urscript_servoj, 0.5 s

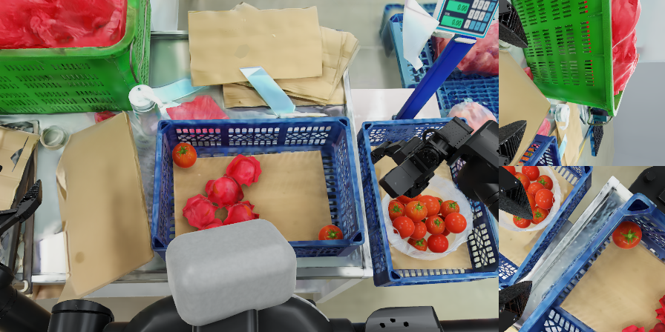R joints -79 -88 79 -112 -1 -17 77, 386 -368 414, 10 15 -98, 76 63 17, 82. L joints 0 10 60 -137 -10 57 -88, 377 455 509, 90 -34 -26, -35 -94 1, 92. Camera 12 -26 1397, 38 -1 -92, -2 -100 1
servoj([-1.3854, -1.5445, 1.3795, -1.9580, -0.0088, -0.2943, 1.3497]) # right
rq_move(30) # right
servoj([0.0072, 0.1832, 1.0434, -2.3954, -0.1718, 1.0000, -1.5389]) # left
rq_move(0) # left

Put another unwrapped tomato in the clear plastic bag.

servoj([-1.3961, -1.4553, 1.3682, -2.1254, 0.0077, -0.0781, 1.3084]) # right
rq_move(28) # right
